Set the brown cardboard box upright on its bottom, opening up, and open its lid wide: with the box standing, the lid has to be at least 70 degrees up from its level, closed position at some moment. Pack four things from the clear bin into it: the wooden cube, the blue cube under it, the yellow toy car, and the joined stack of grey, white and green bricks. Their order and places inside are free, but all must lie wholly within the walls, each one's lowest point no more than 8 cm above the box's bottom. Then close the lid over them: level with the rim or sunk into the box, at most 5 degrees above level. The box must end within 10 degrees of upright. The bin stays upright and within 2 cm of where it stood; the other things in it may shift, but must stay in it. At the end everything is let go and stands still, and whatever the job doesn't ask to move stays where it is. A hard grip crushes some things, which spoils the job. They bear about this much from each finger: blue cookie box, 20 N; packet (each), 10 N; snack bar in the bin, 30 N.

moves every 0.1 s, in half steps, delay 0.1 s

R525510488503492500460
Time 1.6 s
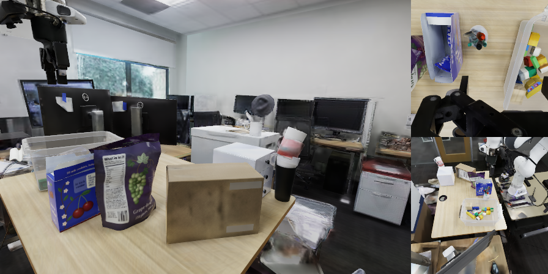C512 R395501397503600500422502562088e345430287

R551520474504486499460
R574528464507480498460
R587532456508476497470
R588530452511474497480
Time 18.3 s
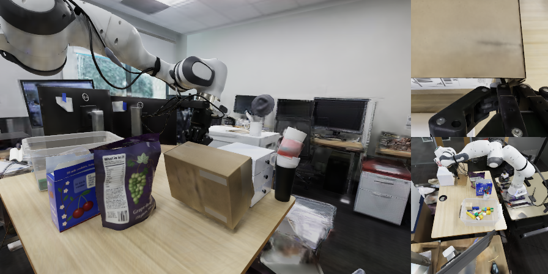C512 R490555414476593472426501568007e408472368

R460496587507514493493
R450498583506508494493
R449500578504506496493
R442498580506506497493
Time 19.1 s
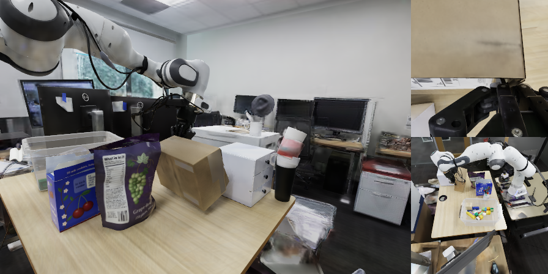C512 R474555435478594476432503573007e402473373

R454486581510516496493
R466484590511520491493
R474482598514524488493
R483486595514524488493
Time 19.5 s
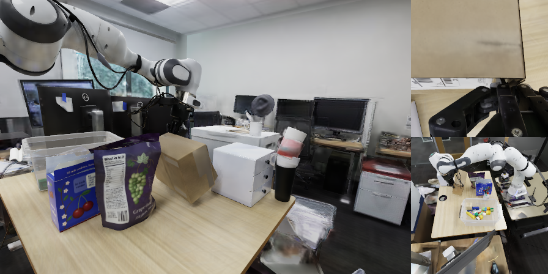C512 R468553446479596481439502579007e399473374

R491488601517530483493
R501492605517536477493
R504498582512528481493
R507498573511528480493
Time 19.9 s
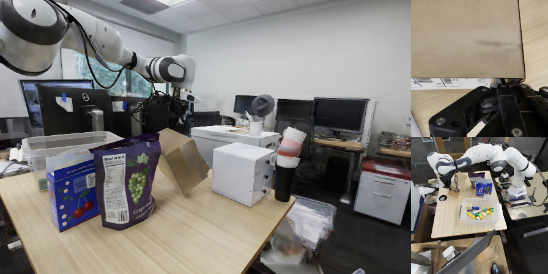C512 R467551458486599491452502588007e397473376

R512498571512532476493
R518498568514538472493
R518496559512540467493
R515500545511542466493
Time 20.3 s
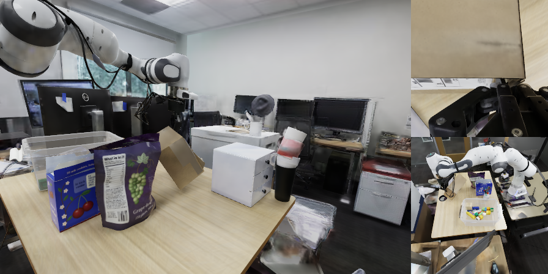C512 R469550468498600498469501595007e393474377

R515500531509542465493
R514504517507542465493
R516506507504542465493
R514516497502538466493
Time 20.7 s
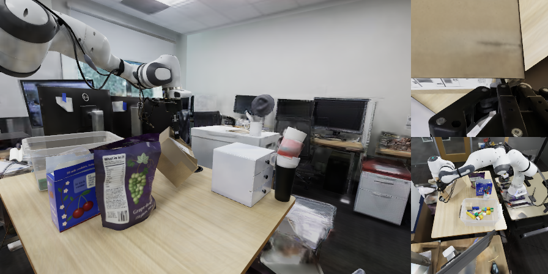C512 R472551474516599501490501600007e386473380

R515526493500534469493
R496528493500524477493
R477528495500512486493
R459522496500506492493
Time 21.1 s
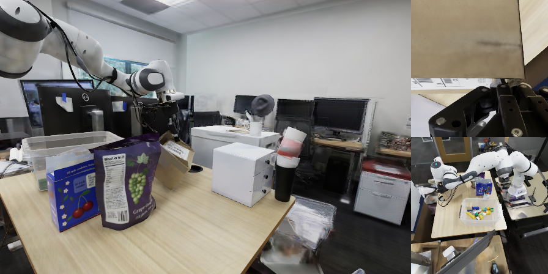C512 R471554474527596498504501600007e379473382

R446524495
R435532495
R425540494
R428546491
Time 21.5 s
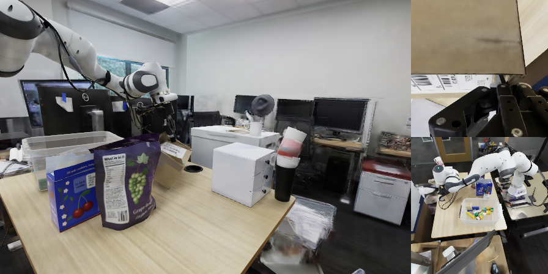C512 R465556475530595498505500600007e374472382

R436548488
R450546485
R469538483
R479536482
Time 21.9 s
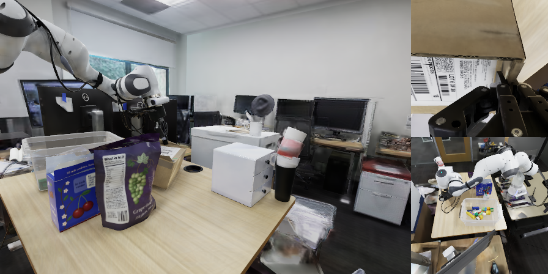C512 R457560476529596498505501600007e369470382

R483532483
R483532483
R481530485
R480530489
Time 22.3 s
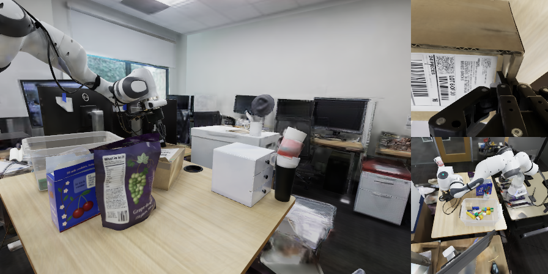C512 R455562475530595498505501600007e368470382

R479530490
R481526490
R487520490
R491516489
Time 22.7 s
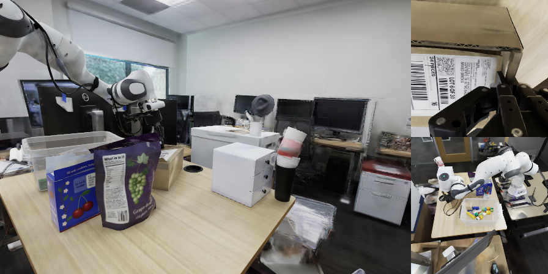C512 R453564475529596497505501600007e367471382

R493514490
R494512492
R494508494
R493506496
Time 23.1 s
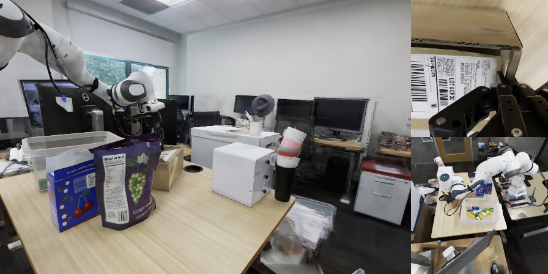C512 R454565474529596497506501600007e367471382

R493506496
R493506496
R493506496
R494504494
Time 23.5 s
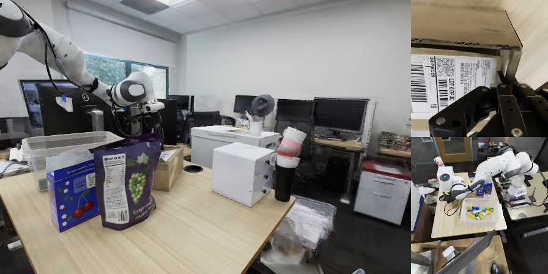C512 R454565474529596498506500600007e366470382

R494504494
R494504494
R493504496499500501529
R493504496499500501529
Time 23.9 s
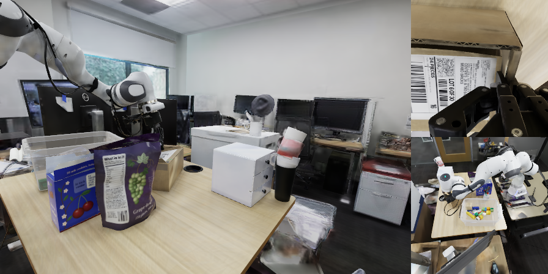C512 R453566474529596498506500600008e366470382

R484472496499500501529
R480430503500500500518
R481392488500500497508
R483372466
